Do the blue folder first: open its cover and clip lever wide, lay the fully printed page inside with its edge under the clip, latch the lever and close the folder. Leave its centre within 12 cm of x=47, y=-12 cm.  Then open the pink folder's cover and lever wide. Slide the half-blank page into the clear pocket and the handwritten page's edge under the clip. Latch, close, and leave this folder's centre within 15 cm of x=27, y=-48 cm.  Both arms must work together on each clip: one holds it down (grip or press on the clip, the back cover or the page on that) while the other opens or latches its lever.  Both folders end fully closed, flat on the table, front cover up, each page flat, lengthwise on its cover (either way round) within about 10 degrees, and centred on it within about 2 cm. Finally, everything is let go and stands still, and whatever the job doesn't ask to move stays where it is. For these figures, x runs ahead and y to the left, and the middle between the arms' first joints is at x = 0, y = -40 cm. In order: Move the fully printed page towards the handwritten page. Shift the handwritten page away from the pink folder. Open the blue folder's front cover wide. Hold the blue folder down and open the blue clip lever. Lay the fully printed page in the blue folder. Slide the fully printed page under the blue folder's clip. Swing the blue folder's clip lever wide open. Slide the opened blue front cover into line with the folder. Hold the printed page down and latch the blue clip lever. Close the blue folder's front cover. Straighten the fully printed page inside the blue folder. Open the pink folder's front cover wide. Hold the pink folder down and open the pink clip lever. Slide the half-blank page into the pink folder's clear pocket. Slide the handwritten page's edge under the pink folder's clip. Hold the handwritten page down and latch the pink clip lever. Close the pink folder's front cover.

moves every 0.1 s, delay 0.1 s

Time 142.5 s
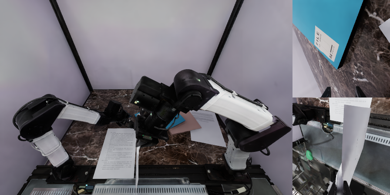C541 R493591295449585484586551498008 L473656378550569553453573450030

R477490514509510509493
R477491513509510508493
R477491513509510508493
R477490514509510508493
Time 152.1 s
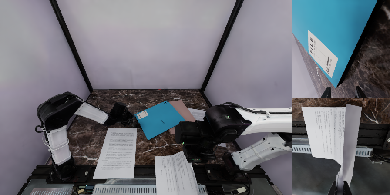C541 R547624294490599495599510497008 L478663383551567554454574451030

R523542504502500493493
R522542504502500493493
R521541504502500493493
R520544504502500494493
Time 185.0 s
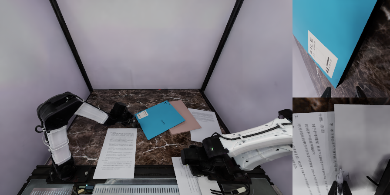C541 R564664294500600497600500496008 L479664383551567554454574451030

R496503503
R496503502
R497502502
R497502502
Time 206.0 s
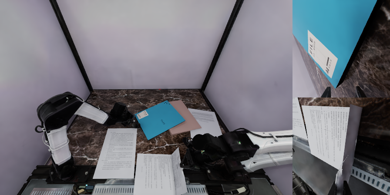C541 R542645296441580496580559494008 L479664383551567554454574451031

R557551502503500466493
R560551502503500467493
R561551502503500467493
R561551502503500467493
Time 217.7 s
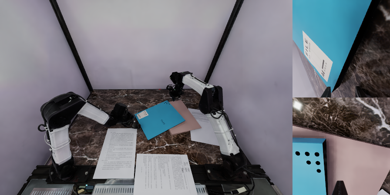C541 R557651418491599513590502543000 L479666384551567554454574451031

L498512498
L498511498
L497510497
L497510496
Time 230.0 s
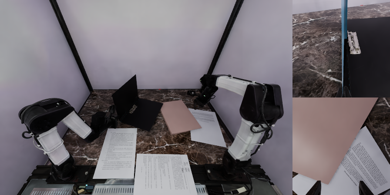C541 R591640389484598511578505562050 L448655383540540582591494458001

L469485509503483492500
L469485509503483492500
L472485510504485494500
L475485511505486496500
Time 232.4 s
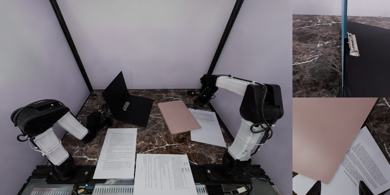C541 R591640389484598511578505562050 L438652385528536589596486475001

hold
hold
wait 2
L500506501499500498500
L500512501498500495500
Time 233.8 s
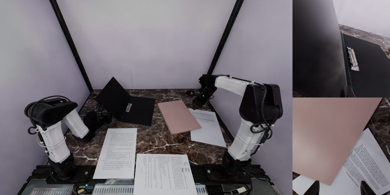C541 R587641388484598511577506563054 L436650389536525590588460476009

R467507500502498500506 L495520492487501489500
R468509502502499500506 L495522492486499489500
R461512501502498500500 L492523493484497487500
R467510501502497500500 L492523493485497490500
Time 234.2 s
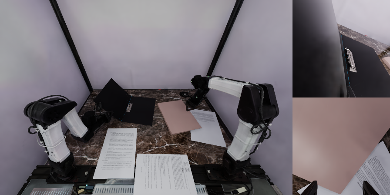C541 R576641387483598511574505567060 L435650390540524589582448477009

R467513501501497500505 L491524493485497490500
R467516501500498499505 L490525493484497489500
R459518501500497499500 L488526494483496487500
R466518501 L491526493484496491500
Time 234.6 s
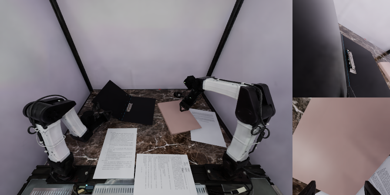C541 R565642386481597513571505570064 L433650390540524589576438483009

R465515504500498499506 L492528492482496491506
R465511507502499500506 L493528492481495492506
R457510509503498500500 L491529493479494491500
R463509507503497500500 L492525494482495493500
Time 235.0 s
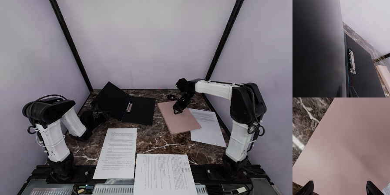C541 R555645384482598511569505572070 L431653390539527588570429491014

R462509507502497500506 L492522495482494493500
R462508507502498501506 L493520496482494492500
R454508507502497501500 L492521497480493492500
R463509505502497500500 L492520497483494494500
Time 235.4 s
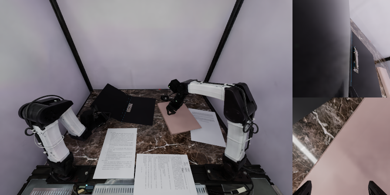C541 R544646384480597511566505575075 L430656390537534586565424502014

R462509504502497500506 L492520496482494494506
R462508504502497500506 L492521495480494494506
R454507505502497501500 L492521495478494493500
R463508503501497500500 L493519495482495495500
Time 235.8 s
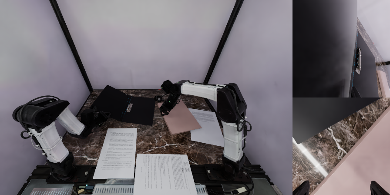C541 R534647384479597511563505578080 L428658390536539585560421511020

R464510500500497500506 L493521490482496496500
R465511500500497499506 L493522486482496497500
R457511501500496499500 L493520485482496496500
R465511499500497499500 L494516488485497497500
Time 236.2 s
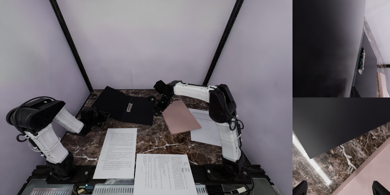C541 R520647385476596512559504580086 L427659389535546582555419522020

R465516496499497499505 L494515485488498498506
R467519496499497498505 L493515482489498500506
R459520500500497499500 L493514478490499500500
R467519499500497499500 L493515479490499501500
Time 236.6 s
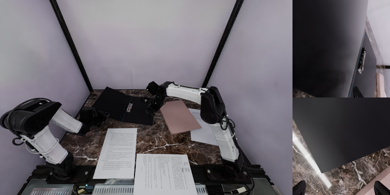C541 R509648384474596512556505583090 L427658388535548581552419525025

R467522496499497499505 L492513475489499501500
R470522497499497498505 L492511475489499501500
R466520501500497500500 L491508473489499501500
R468523498500497499500 L492509474488499501500
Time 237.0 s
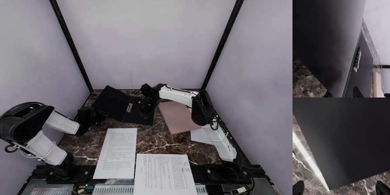C541 R498652384473596511553505585095 L426654386535546582552418524025

R481520494499498498500 L492512475487499502500
R490515496 L493516476485499502500
R497511498 L493517477485499502500
R498509501 L493518479485499502500
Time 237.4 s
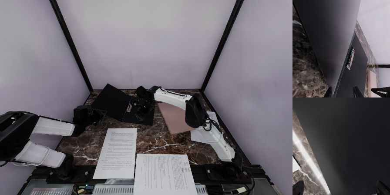C541 R493655383473596510551506586095 L425648384535544583551417522025

R497508501 L493520480485499502500
R497508501 L494519482486499502500
R497508501 L494517484487499502500
R498508500 L495515485488499501500
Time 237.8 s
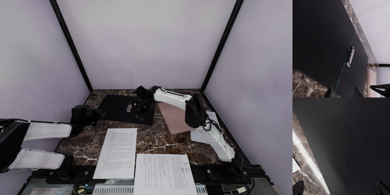C541 R492655383473596510551506586095 L425646381535546582552418524025

R499505500 L495515487488499501500
L495516489488499501500
R499498500 L496518490488499501500
R499498500 L496518491489499501500
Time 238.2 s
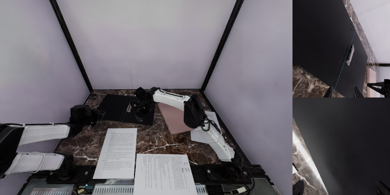C541 R492658383474596510551505586095 L424645380535547581552418525025

L496518491489499501500
L496517492490499501500
L497516492491499501500
L497514493492499501500
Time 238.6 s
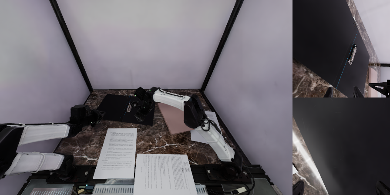C541 R492657383474596510551505586095 L424646379534549580552419528025

L498512494494500501500
L499509496495500501500
L499505498
L500503499
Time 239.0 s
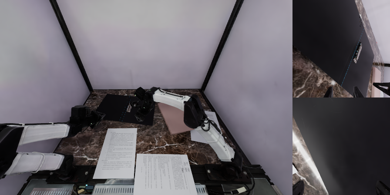C541 R492657383474596510551505586095 L423649378534554577552421533025

hold
hold
hold
hold
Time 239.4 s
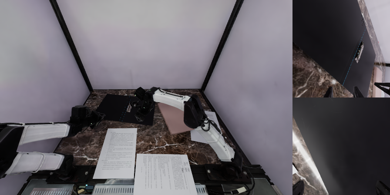C541 R492657383474596510551505586095 L423650377533555576552422534025

hold
R510505503499499498500 L509501507500504506500
R520512507497499495500 L517503514498507512500
R530518510496499493500 L524505520497510518495
R537523511495499491500 L526506521497512522495
R543528513494499490500 L523508519496512524493
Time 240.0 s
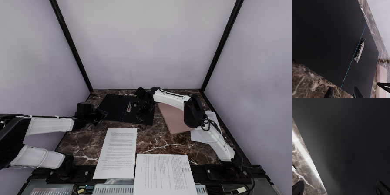C541 R494658384475597509551505586095 L429650382535559573560426531023

R543530511494498489500 L520511517495512525500
R532527506495498491500 L519511515495512526494
R521526501496497493500 L518512513496513526500
R514526498496498494500 L518512512496514526494
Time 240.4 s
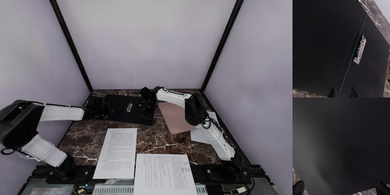C541 R503662388481598507552504586095 L437651390531568567576440525016

R512527498496498495500 L517512512495514526500
R513528496495499495500 L517511512495515526500
R515530494495499494500 L517511511495515526500
R516531492494499493500 L517512510495516526500
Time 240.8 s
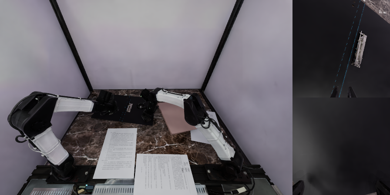C541 R505666387484599504551505586095 L445652397526575561589457515012

R517531491493499492500 L516514509495516526500
R516529492494499493500 L509513502496512521500
R518533490493499492500 L507512501496512519495
R520536489492499491500 L505511499496511518495
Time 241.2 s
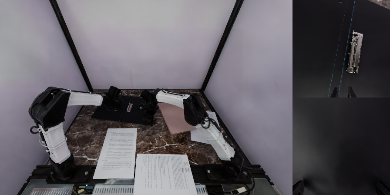C541 R505667386485599504551505586095 L451655403520581555596474503010

R522539487491499490500 L508508504497511518500
R522539487491499490500 L507507501498509514500
R523541486490499489500 L505508497498508513496
R523542485490499489500 L502508496498507512500
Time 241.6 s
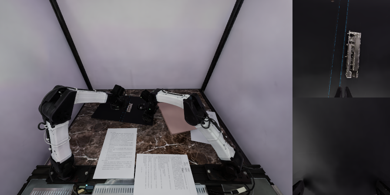C541 R505667386485599504551505586095 L454656405516584552599484495002

R524544484490499488500 L504506499498506512500
R525545483489499488500 L506506501498506512500
R526546482488499488500 L506505500498507512500
R527548481488499488500 L505506499498507512500
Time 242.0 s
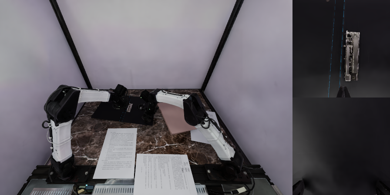C541 R505667386486599504551504586095 L456657407513586550599490490000

R527548481487499488500 L502506496498505510500
R527548481488499488500 L500505495499504508500
R527548481488499488500 L499504493499503507500
R527548482488499487500 L499503494499502506500
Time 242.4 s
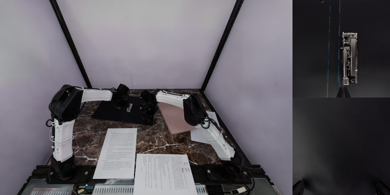C541 R505667386486599504551504586095 L457658408512587549599494487000

R527548481487499488500 L499503494499502506500
R527548481487499488500 L500502494500501505500
R526548482488499488500 L500502495500501504500
R526548482488499488500 L500502497500501503500
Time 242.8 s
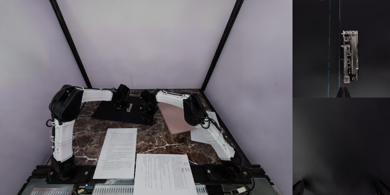C541 R505667386486599504551504586095 L457658407510587548599497485000

R527548482488499488500 L498502498
R527548482488499488500 L497502500
R527548481488499488500 L498501500
R527548481487499488500
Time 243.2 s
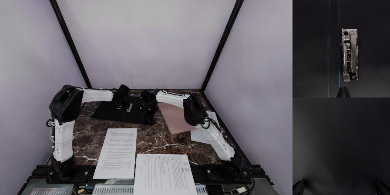C541 R505667386486599504551504586095 L457658407508587548599500484000

R527548481487499488500
R527548481487499488500 L503509503
R527548482488499488500 L506516507
R527548482488499488500 L506520507
R527548482488499488500 L507518509
R527548482488499487500 L507508509503499497500
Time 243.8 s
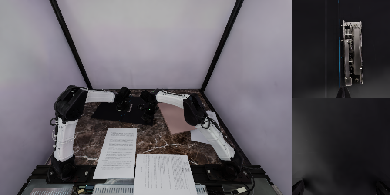C541 R505667386486599504551504586095 L457665406506589545599501484000

R527548482488499488500 L507502509504499497500
R527548482488499488500 L507502508504499497500
R526548481487499488500 L507504508504500497500
R527548481487499488500 L506506506504500497500
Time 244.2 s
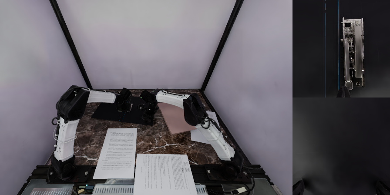C541 R505667386486599504551504586095 L457667406506589545599502484000

R527548481487499488500 L505508505503500497500
R526548482488499488500 L504510502501500498500
R526548482488499488500 L502512500
R526548482488499488500 L501515498499500499500
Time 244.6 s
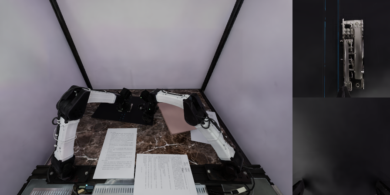C541 R505667387486599505551503586095 L457667407506589545599501484000

R527548482488499488500 L501517496
R527548481488499488500 L501517496
R527548481487499488500 L501517496
R527548481487499488500 L501517496
R527548481487499488500 L500517496
R527548482488499488500 L500516496
R526548482488499488500 L501517496
R527548482488499488500 L501517496
R527548481488499487500 L500517496
R527548481488499488500 L500517496
R527548481487499488500 L500517496
R526548481487499488500 L502504497500500498500
R526548481487499488500 L503491498502500498500
R526548482488499488500 L503479494502500497500
R526548482488499488500 L502468489503500497500
R526548482488499488500 L502469489502500497500
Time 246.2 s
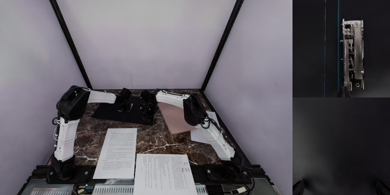C541 R505667387486599504551503586095 L458666407506589546599501484000

R527548481488499488500 L502474490502500497500
R527548481488499488500 L500485492
R527548481487499488500 L499493493
R526548481487499488500 L499494493
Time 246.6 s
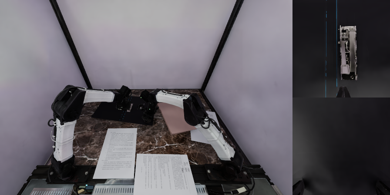C541 R505667387486599504551503586095 L458660406508587548599500483000

R527548481487499488500 L499494493
R526548482488499488500 L500493495
R526548482488499488500 L501492497
R526548482488499488500 L502493500
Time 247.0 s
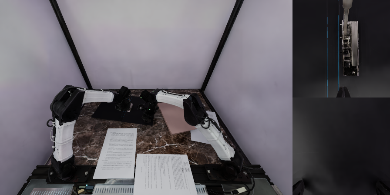C541 R505667387486599504551503586095 L458660405507588547599500484000

R527548481488499488500 L502498500
R527548481488499488500 L501502499
R527548481488499488500 L501503499
R527548481487499488500 L501503500
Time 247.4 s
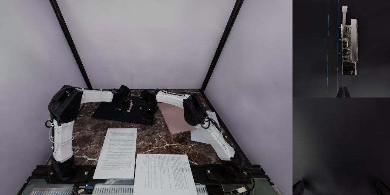C541 R505667387486599504551503586095 L458658405508587548599499485000

R526548481487499488500 L501502501
R527548481487499488500 L501502501
R526548482488499488500 L501502501
R526548482488499488500 L501502501
R526548482488499488500
R527548481488499488500
R527548481488499488500
R527548481488499488500
R527548481487499488500
R522539484490499490500
R518531487492499492500
R514522491494499494500 L499499494498507503514
R509514494496500496500 L497497487496513506506
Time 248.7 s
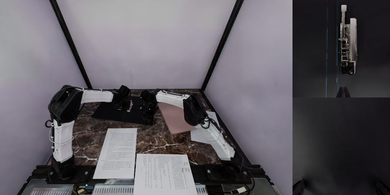C541 R505667387486599504551503586095 L458658405509587548599499484001

R506505497498500498500 L495495480494520509507
R502497501500500500500 L493492474493523510500
R503485501 L492489471492526511505
R503474501 L491485470493526510500
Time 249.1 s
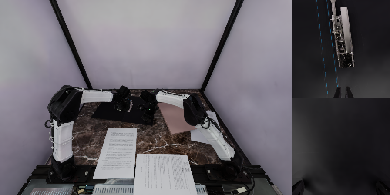C541 R505667387486599504551503586095 L458659401510590542595504469006

R513465495500503500500 L492484470493527509507
R523462489500505500500 L491486470493527509505
R526472486499505499500 L492490475494521507500
R531470486500507501500 L492492477494519506500
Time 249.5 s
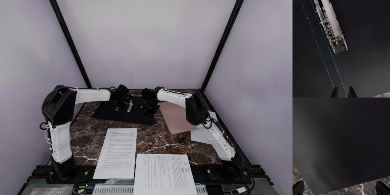C541 R508662384487599503552504585095 L458656395512593535585508448013

R532472488502509502500 L491493477494518506500
R541478482501511501500 L491493477494518506500
R530481492502510502500 L492492481495514505500
R530480495504510503500 L492491481495514504507
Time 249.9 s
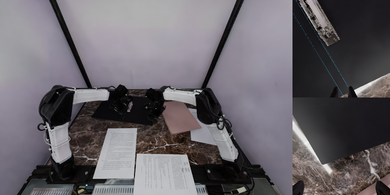C541 R518657376489599502557505582095 L457655390513595529575510435013

R531481495504511503500 L492491480495515504507
R540484486502512502500 L492489478495517504505
R531483492502510502500 L492490482496513503500
R530481493503510503495 L492490480495514503500
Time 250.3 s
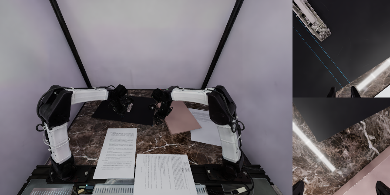C541 R527653371489599503563505577095 L457654387513596525566510426019

R532483491503510502495 L492491479495515503500
R541486483502511501500 L491492476494517503500
R533487489502509501500 L492492480495514502500
R532484491503510501500 L492491480495514502507
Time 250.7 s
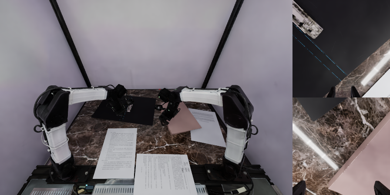C541 R536650366488599505569505572091 L457653383514597520556509418019

R533486489502510501500 L492491479495516502507
R542490482500512500500 L492491476494518503505
R534490486500510500500 L492492479495514502500
R534488486501510500500 L492492478494514502500
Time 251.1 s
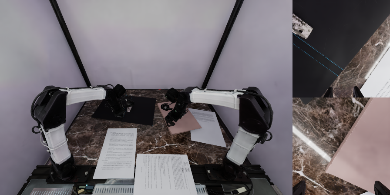C541 R545646361487599508575504566091 L457652380515598516545508411026

R536490483500510499500 L492492477494515502500
R546493476498511498500 L491491475494517502500
R537493483499509499500 L492491478495514501500
R534492484499509499494 L492491479495514500507
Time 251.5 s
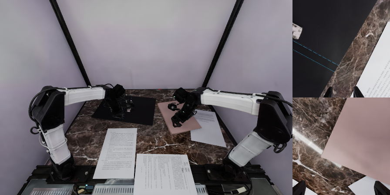C541 R554642357487599510580505560091 L456651376515598512533506406026

R531495484498508498494 L492492479494513500507
R533499481497508497500 L492494479494513501505
R532498482497508498500 L493494479494511501500
R527498484498507498500 L493494481495510501500
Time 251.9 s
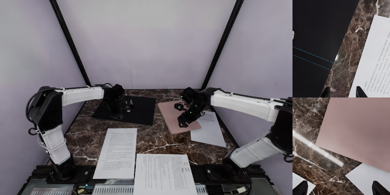C541 R561639353487598512584505554085 L456650373516598508522504403032

R523499487497506498500 L493493482495508500500
R518502489497504498500 L493493485496506500500
R514504492497503497500 L493493483495507500500
R511505493497502498500 L493493481495509500500
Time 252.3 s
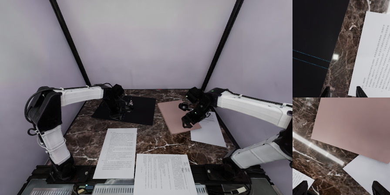C541 R565637351487598513586505551085 L455649371516599506516503401032

R509504494497502498500 L492493479494511500500
R509504494498502498500 L492493479494512500500
R509504495498502498500 L492493478494512500500
R508503495498502498500 L493494481494509500500
